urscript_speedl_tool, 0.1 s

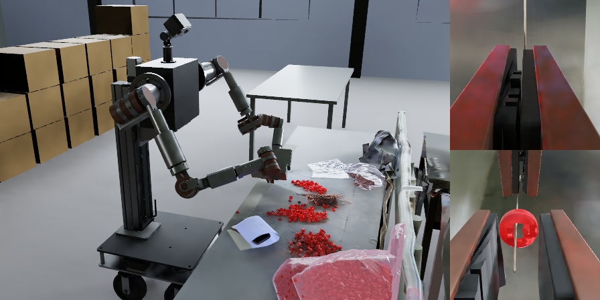R 196 753 1698, 17 70 69, 97 0 -24, 12. L 209 779 1753, -17 71 -69, -97 0 24, 1. Base. Head 0 50. Camera 866, 0 34 94, 100 0 0

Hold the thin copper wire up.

speedl(in_tool([-0.003, 0.003, 0.053, 0.00, 0.00, 0.00]), a=5) # right
rq_move(255) # right
speedl(in_tool([0.000, 0.000, 0.000, 0.00, 0.00, 0.00]), a=5) # left
rq_move(255) # left
set_base([0.000, 0.000, 0.00])
set_head([0.00, 0.00])
